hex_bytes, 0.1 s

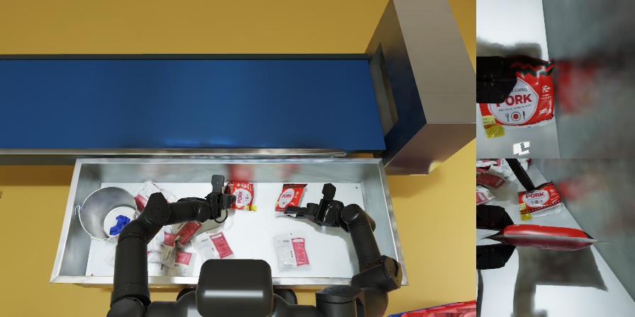R 209 1426 410, -62 75 25, 69 67 -27, 20. L -45 1468 491, 24 89 39, 97 -18 -17, 0. Camera 1510, -1 90 43, 100 1 0

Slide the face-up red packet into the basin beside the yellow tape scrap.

8017F67F9800800800FFF80F85481B8088007F9FFF
